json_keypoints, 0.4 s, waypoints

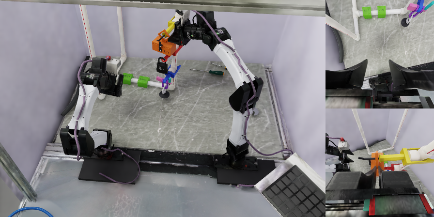R 330 23 444, 42 87 -26, 90 -44 0, 7. L 201 277 232, 70 -16 -69, -23 -97 -1, 69. Camera -740 -45 1165, 67 7 -74, 9 -100 -1
{"right": {"points": [279.4, -81.7, 474.8, 317.9, 28.6, 444.2, 342.1, 16.9, 444.1]}, "left": {"points": [116.4, 296.4, 314.7, 190.8, 233.6, 231.6, 211.2, 320.6, 232.0]}}

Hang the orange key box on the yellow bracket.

{"right": {"points": [282.8, -81.6, 476.6, 321.2, 28.0, 444.8, 339.4, 19.7, 444.7]}, "left": {"points": [116.5, 296.6, 314.9, 190.7, 233.7, 231.6, 211.2, 320.6, 232.1]}}
